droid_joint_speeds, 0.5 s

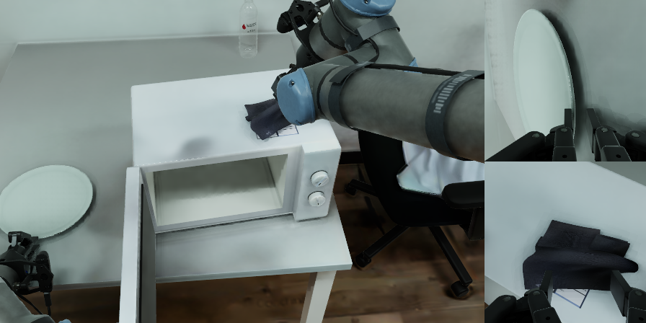R joints -65 -102 -106 -33 95 -10, 636 -159 361, 40 28 -87, 57 -82 0, 57. L joints -45 -163 -134 76 53 116, 531 441 23, 85 -1 -52, -52 0 -85, 15. Camera -122 -3 961, 68 -5 -73, -8 -100 0

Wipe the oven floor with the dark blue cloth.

[0.00, -0.01, 0.01, -0.01, 0.00, 0.00, 0.36, 0.06, -0.04, -0.05, 0.08, -0.06, 0.05, 0.83]
